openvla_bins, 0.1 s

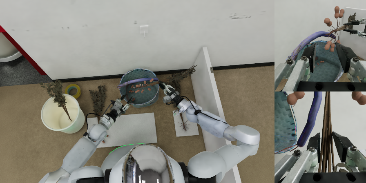R 148 -58 1377, -67 -68 31, 10 -50 -86, 21. L -51 29 1300, 57 -68 46, 82 54 -20, 36. Camera 1636, -2 -37 -93

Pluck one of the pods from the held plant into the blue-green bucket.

128 128 128 128 128 128 0 128 128 128 128 128 128 97
